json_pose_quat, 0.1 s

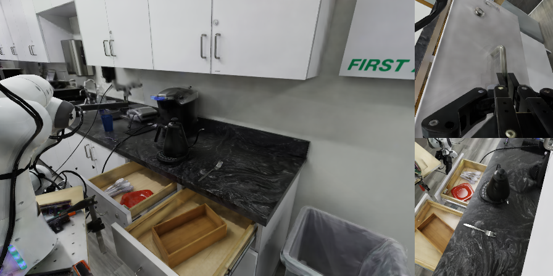R 145 343 73, 76 -61 -24, -44 -21 -87, 9. Camera 188 -568 729, 50 78 -37, 85 -53 2
{"arm": {"position": [0.145, 0.343, 0.073], "rotation": [0.136, -0.492, 0.614, -0.602], "gripper": 0.009}}

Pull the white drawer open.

{"arm": {"position": [0.107, 0.331, 0.072], "rotation": [0.134, -0.499, 0.626, -0.584], "gripper": 0.000}}
